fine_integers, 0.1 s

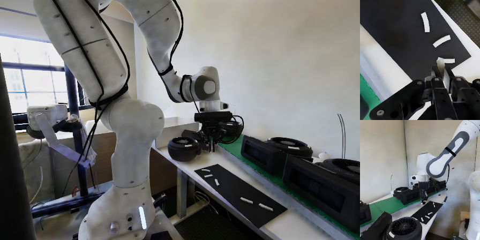R 353 24 130, 8 -6 -99, -75 66 -10, 11. Camera -75 -438 381, 48 85 -20, 87 -49 1
35285,2430,12953,-12734,28159,-1369,1096

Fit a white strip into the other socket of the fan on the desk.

32765,10764,14853,-13067,27334,-2243,30
